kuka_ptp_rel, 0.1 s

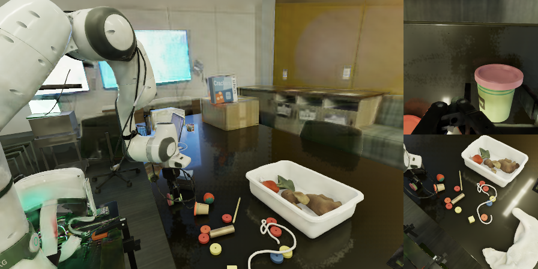R joints 29 43 6 -124 -18 166 52, 417 328 26, -1 0 -100, 2 100 0, 62. Camera 261 -432 555, 36 88 -30, 92 -40 -7

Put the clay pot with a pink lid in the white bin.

GRIP(62.4)
